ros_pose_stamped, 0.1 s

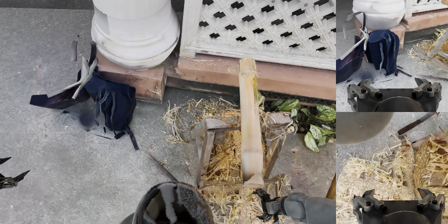R 220 -395 254, 16 24 -96, 97 16 20, 95. L 297 575 546, 69 -41 -60, -50 -86 1, 97. Camera 11 16 1551, 47 0 -89, 2 -100 1
right_pose: {position: {x: 0.2196, y: -0.3949, z: 0.2539}, orientation: {x: -0.633, y: -0.760, z: -0.147, w: 0.015}}
right_gripper: {position: 0.0950}
left_pose: {position: {x: 0.2969, y: 0.5752, z: 0.5458}, orientation: {x: 0.865, y: -0.232, z: 0.429, w: 0.120}}
left_gripper: {position: 0.0966}

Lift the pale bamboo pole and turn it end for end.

right_pose: {position: {x: 0.2326, y: -0.4214, z: 0.3169}, orientation: {x: -0.582, y: -0.802, z: -0.135, w: -0.011}}
right_gripper: {position: 0.0966}
